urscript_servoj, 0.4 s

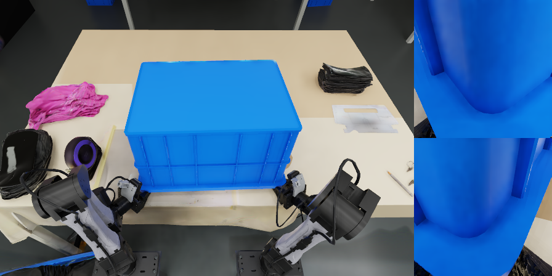R joints -48 104 27 5 -65 -66, 275 -310 14, 76 50 -41, 52 -85 -7, 50. L joints 29 111 4 65 57 37, 267 210 12, 76 -55 -35, -58 -81 0, 50. Camera -81 -23 849, 57 -1 -82, -1 -100 1
servoj([-0.8434, 1.8227, 0.4744, 0.0861, -1.1390, -1.1580]) # right
rq_move(119) # right
servoj([0.4990, 1.9361, 0.0770, 1.1329, 0.9872, 0.6519]) # left
rq_move(120) # left

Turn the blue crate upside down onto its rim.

servoj([-0.8709, 1.8355, 0.5152, -0.0375, -1.1343, -1.3405]) # right
rq_move(118) # right
servoj([0.5382, 1.8032, 0.0987, 0.9192, 0.9987, 0.7211]) # left
rq_move(119) # left
